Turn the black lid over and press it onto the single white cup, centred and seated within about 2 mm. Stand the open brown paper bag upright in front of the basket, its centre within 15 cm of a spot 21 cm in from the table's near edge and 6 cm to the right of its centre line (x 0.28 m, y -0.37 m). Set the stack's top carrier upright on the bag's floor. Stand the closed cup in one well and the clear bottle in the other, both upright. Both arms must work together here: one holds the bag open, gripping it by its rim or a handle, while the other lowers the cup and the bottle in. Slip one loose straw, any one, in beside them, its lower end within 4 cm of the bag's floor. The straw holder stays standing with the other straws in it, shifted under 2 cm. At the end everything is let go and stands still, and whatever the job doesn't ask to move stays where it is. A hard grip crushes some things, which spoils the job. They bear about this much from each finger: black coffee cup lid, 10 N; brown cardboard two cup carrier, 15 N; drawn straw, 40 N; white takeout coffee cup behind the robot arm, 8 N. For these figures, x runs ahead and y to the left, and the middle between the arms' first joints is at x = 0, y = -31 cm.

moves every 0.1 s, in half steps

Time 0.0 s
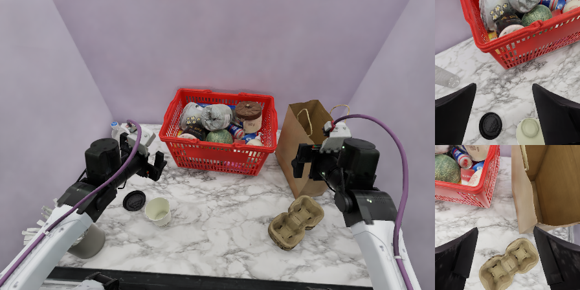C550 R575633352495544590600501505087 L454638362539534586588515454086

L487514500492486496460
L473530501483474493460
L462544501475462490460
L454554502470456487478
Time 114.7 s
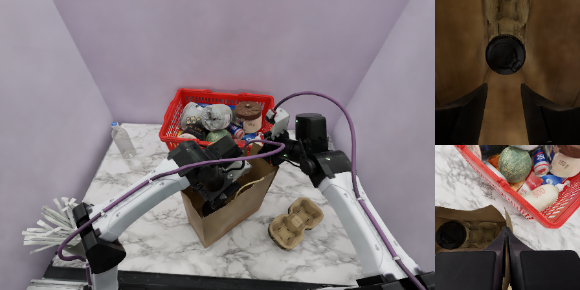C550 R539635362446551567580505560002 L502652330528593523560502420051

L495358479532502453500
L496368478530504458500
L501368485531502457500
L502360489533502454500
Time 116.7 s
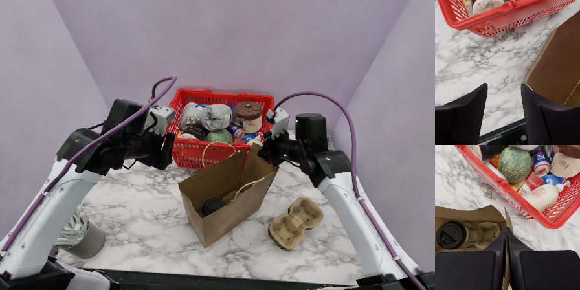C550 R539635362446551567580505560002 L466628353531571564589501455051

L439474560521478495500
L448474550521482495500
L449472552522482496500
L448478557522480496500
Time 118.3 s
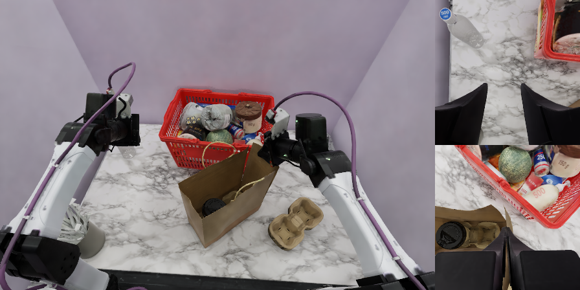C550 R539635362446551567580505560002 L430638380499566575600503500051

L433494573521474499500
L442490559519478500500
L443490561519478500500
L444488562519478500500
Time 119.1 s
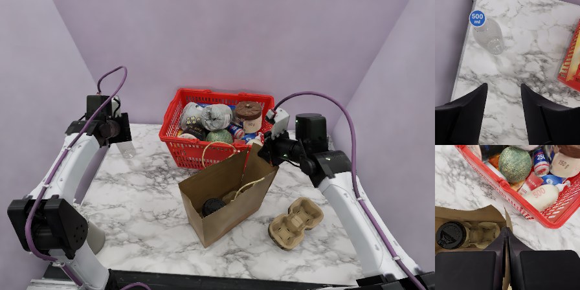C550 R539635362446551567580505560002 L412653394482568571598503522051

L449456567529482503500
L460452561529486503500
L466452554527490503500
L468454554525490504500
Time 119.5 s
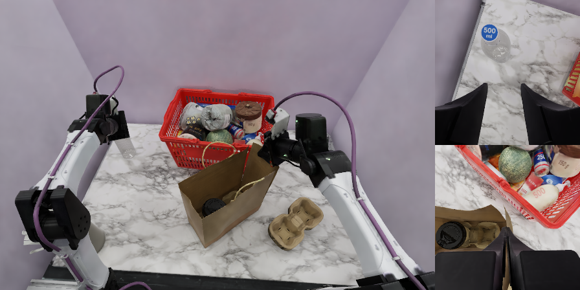C550 R539635362446551567580505560002 L408655400478566572596502527051

L469456551523490505500
L474456545522492503500
L477452542522494503500
L477450538522494503500
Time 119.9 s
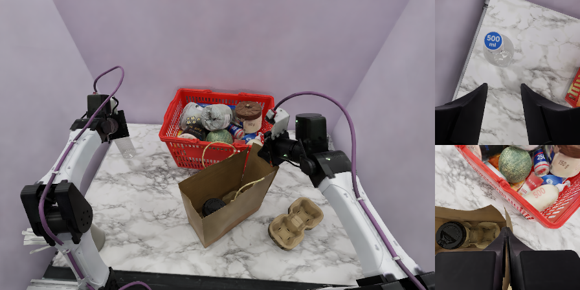C550 R539635362446551567580505560002 L405658403476566571595502530051

L478448540523494505500
L478450540522494503500
L479450537522494503500
L482446532520494503500
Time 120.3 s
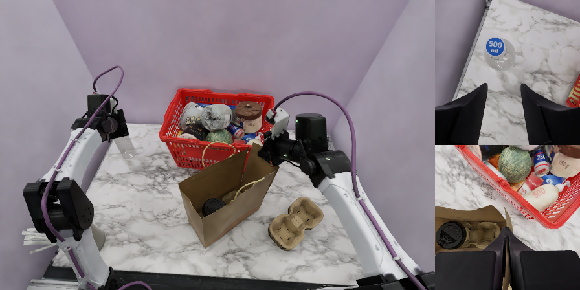C550 R539635362446551567580505560002 L404659405476566571595502531051

L484444527520496503500
L486440526521496505500
L487444524520496503500
L487446524520496503500
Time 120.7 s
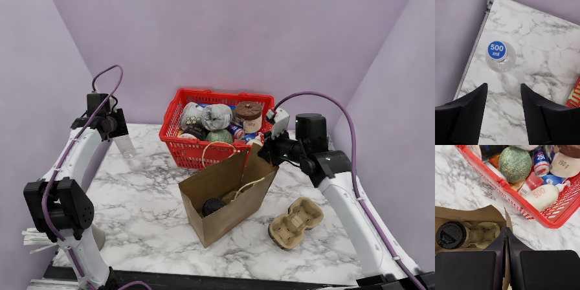C550 R539635362446551567580505560002 L403657406475564572595501531051

L488450521518498504500
L490464514514498504500
L496480506507498502500
L500488500
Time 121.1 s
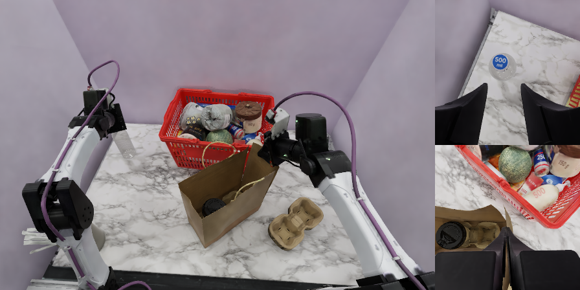C550 R539635362446551567580505560002 L402653409473559576594501533051

L501492497
L503494497
L503496497
L503498497
L503498497
L503498497
L503498497
L503498497
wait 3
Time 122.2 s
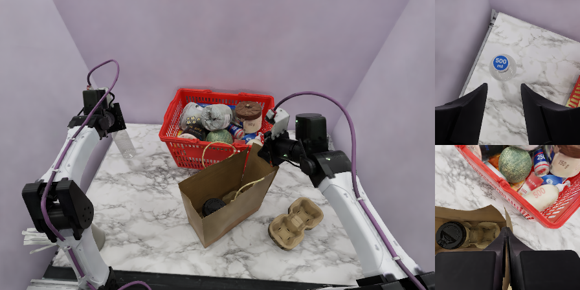C550 R539635362446551567580505560002 L402652409473559576594501533051

hold
L491508512
L482516526503500501500
L484518527
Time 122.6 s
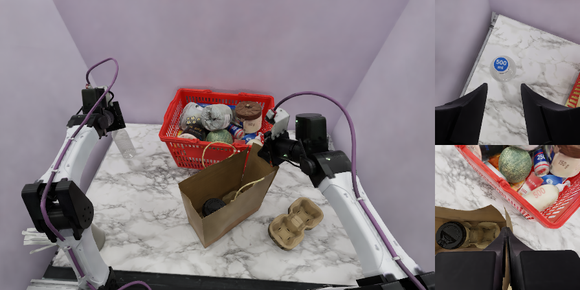C550 R539635362446551567580505560002 L401650409473557577594500533051

L480538535
L482554538
L486552537
L487550534
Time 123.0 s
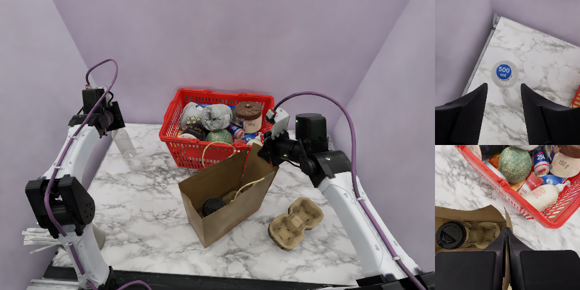C550 R539635362446551567580505560002 L399654412472558576594500535051

L489540534
L489532536
L492530531
L493534528497504499500
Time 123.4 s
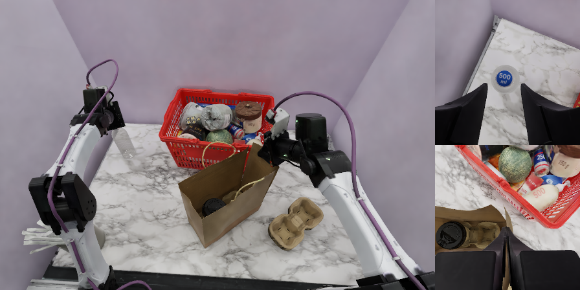C550 R539635362446551567580505560002 L398654415471557577594500535051

L492538526
L491540529
L490546525494502500500
L495544521494504500500
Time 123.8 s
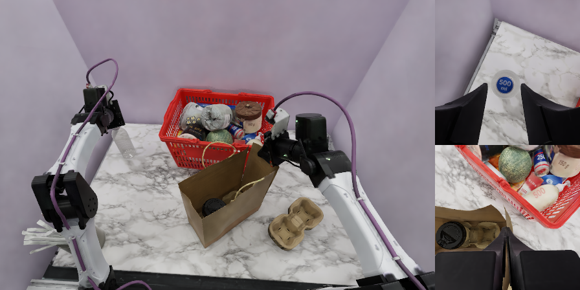C550 R539635362446551567580505560002 L397655417471557577593500536051

L495540517494504500500
L498538511494504500500
L497536510496504499500
L497538510494504500500
L499538509494504500500
L497536510494504500500
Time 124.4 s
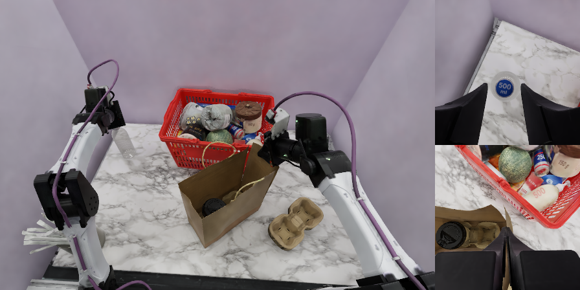C550 R539635362446551567580505560002 L397658418471558576594500535051

L498528507
L499512504
L501496502
L503492501
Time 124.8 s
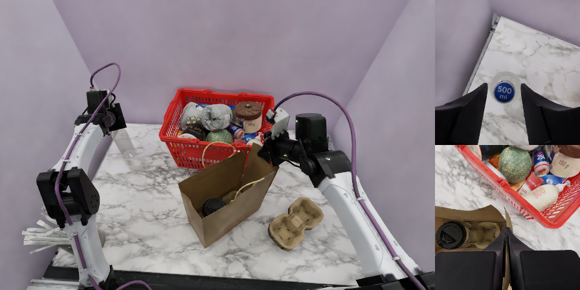C550 R539635362446551567580505560002 L396661419472559576594501534051

L502494499
L502496499
L501496497
L501496497
L501496497
L501498497
L501498497
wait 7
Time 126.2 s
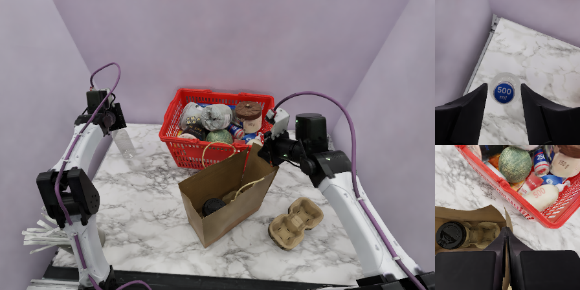C550 R539635362446551567580505560002 L396660419472559576594501534051

L501498497500500500460
L501498497500500500460
L501498497500500500462
L501498497500500500474
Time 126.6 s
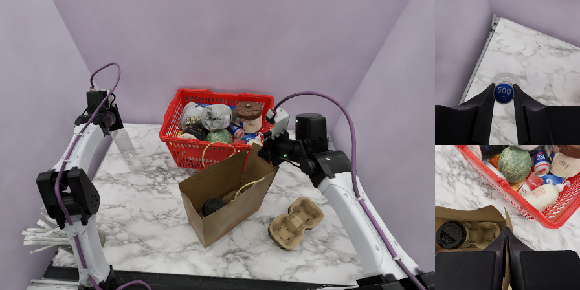C550 R539635362446551567580505560002 L396661419472559576594501534027

L499498498500500500474
L499498498500500500474
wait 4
L506478492496500495490
L512460485491500493490
L525428470495502485490
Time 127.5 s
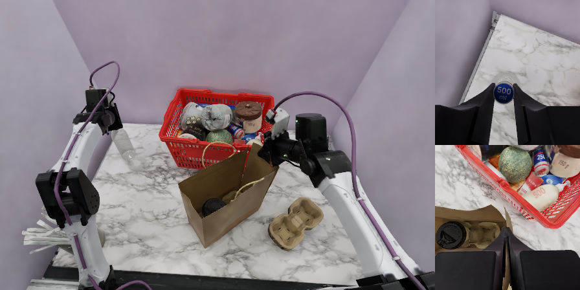C550 R539635362446551567580505560002 L397660418473561575594501534027

L538404463501504478490
L551418435497508467490
L560416413495510462490
L568402397495512457490
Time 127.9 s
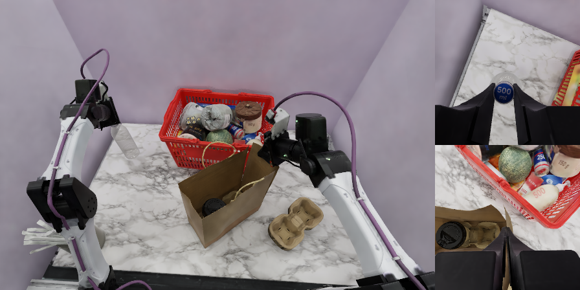C550 R539635362446551567580505560002 L403646409483565574595490530027

L567392391499512456490
L566398392498514458490
L562408393496514459490
L564412399499516460490
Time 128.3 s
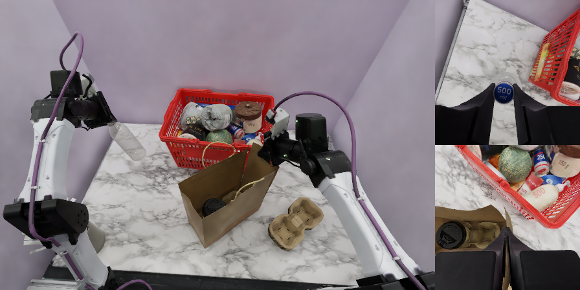C550 R539635362446551567580505560002 L412629393499565576593473524027

L568412404501518461490
L572410404504518458490
L577404407508520457490
L579406406506518451490
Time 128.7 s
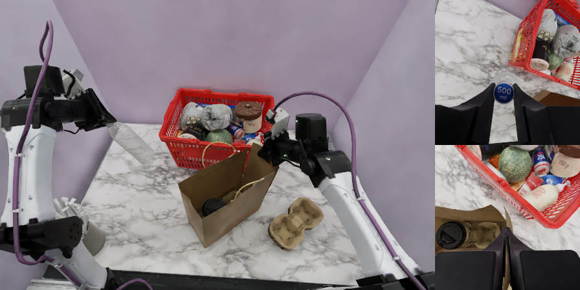C550 R539635362446551567580505560002 L420618381514562577590460516027

L582412407505518447490
L579420412500520445490
L578428415496520442490
L576436422493522443490
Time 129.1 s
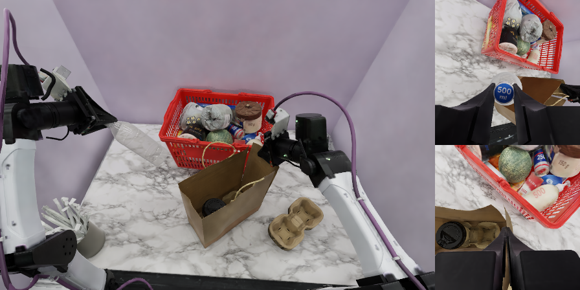C550 R539635362446551567580505560002 L431603365535553577578438507027

L575438424490524442490
L574438427489526446490
L573434430491526450490
L571430437499522462490
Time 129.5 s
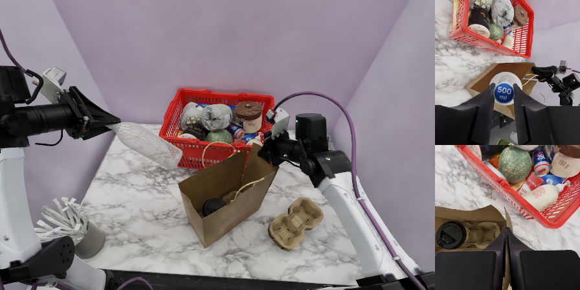C550 R539635362446551567580505560002 L440595355553545572564423502027

L571430443507520472490
L575432448520518484490
L583434452530518496490
L564450471527514499490
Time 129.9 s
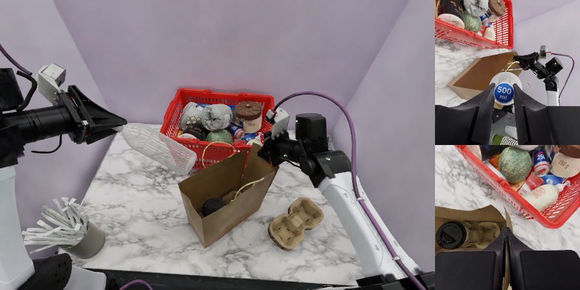C550 R539635362446551567580505560002 L450587346561536571558419491027

L557464486530508506490
L555476500532504512490
L544492516520500510490
L545492512528500513490
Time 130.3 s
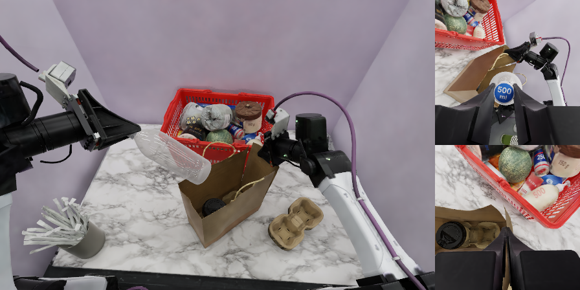C550 R539635362446551567580505560002 L462581337566527570560425472027

L543492512534498518490
L553502507538504525490
L562500501542508530490
L556504510542508534490
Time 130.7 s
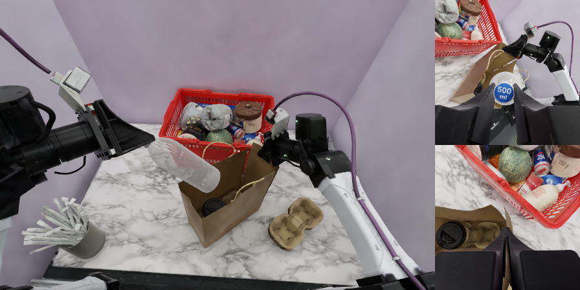C550 R539635362446551567580505560002 L471582330570523568564437456027

L555512518541508537490
L557520524537508540490
L559528528536510540490
L563534527534512541490
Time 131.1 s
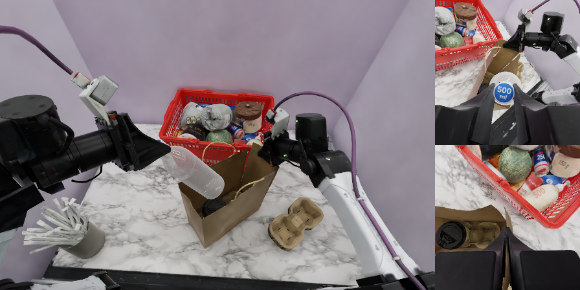C550 R539635362446551567580505560002 L479584327573523565567457439027

L568540531532514542490
L575552533529514545490
L578558529529516545490
L581558526528516543490
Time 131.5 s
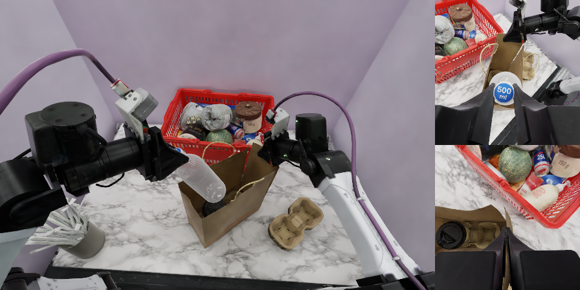C550 R539635362446551567580505560002 L487589325575528560566477429027

L583554524527516539490
L588550528523516530490
L592552531517514524490
L586564544509508520490
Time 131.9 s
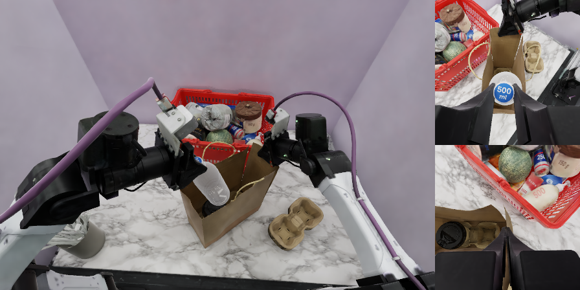C550 R539635362446551567580505560002 L498598325576536554559495420027

L580570552503502516490
L566564553502500512490
L564566554500498511490
L566566555499498509490
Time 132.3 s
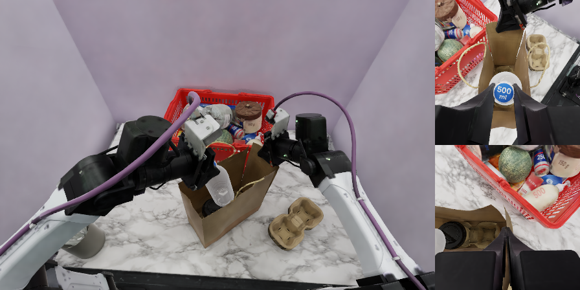C550 R539635362446551567580505560002 L505607330574541553558498419027

L560556551500498506490
L562566554497498510490
L563570558497498510490
L556556550498498507490
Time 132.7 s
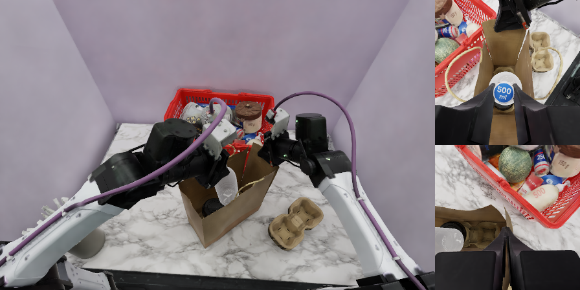C550 R539635362446551567580505560002 L512615334573546551558499419027

L559564553496500508490
L562566556496500508490
L567570563496498508490
L568576567496498508490
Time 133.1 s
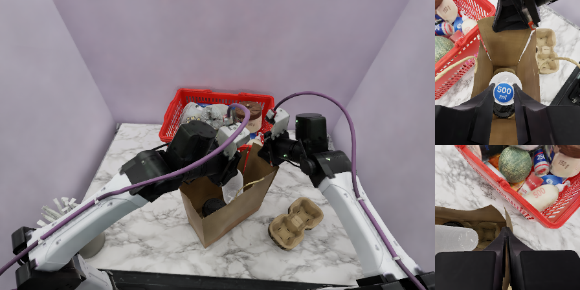C550 R539635362446551567580505560002 L518625340570551550558499419027

L562572561498498507490
L554562557499498504490
L546556547
L541562543501498502490
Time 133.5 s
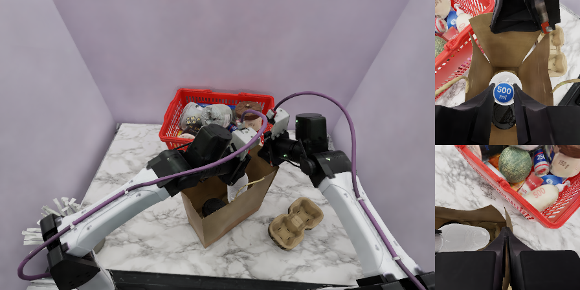C550 R539635362446551567580505560002 L524634345568554549559499419027

L534568537
L531576534499500504490
L525578529
L523574528
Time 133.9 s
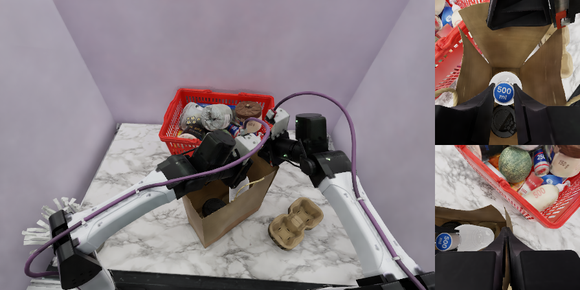C550 R539635362446551567580505560002 L525642346567555549559500419027

L519570523501500502490
L518560521501500502490
L517548519
L516538520
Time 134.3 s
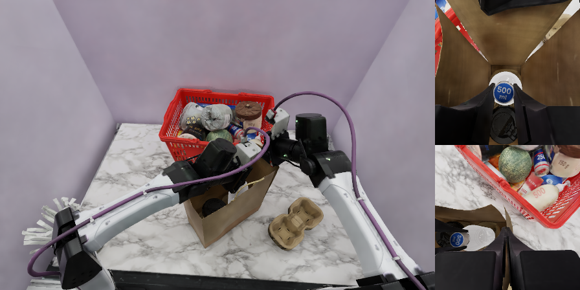C550 R539635362446551567580505560002 L526649347567557548559500419027

L513536519501498502490
L512536515
L509534514
L509538514499498504490
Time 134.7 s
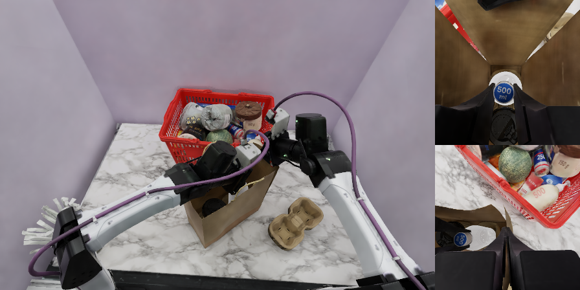C550 R539635362446551567580505560002 L526652347566557548559500419027

L507540513
L509528514
L509526514
L509522514
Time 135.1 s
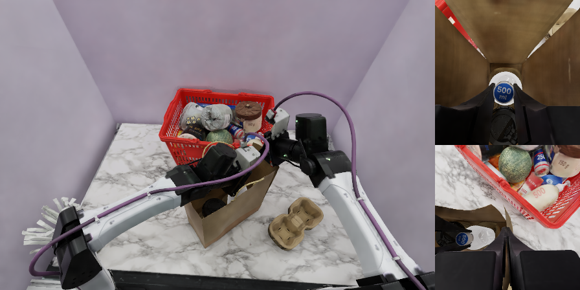C550 R539635362446551567580505560002 L525654346566558548559500419027

L511520513
L508520512
L508522510
L503518508
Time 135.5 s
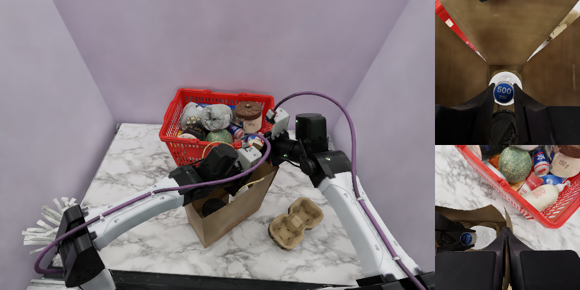C550 R539635362446551567580505560002 L527656348566558548559500419027

L499508504
hold
L498496501
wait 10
L500500500
L501502502498500501490
L500506500
L498512501497500503490
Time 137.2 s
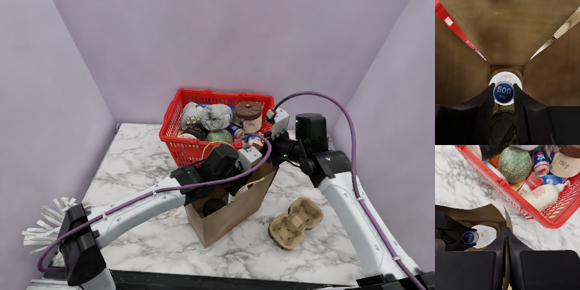C550 R539635362446551567580505560002 L527657348565558548559500419027

L494512502
L491512505
L496514508
L501514510497500503490
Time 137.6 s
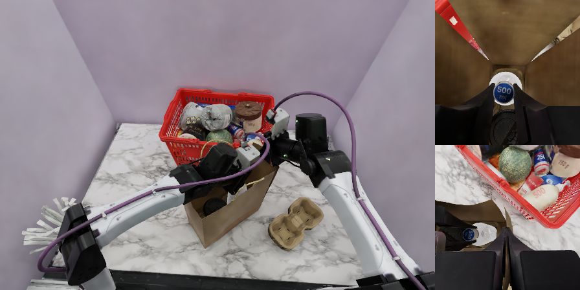C550 R539635362446551567580505560002 L526657349565558549560501420027

L510516505
L516516503
L522514501
L525508498498504501490
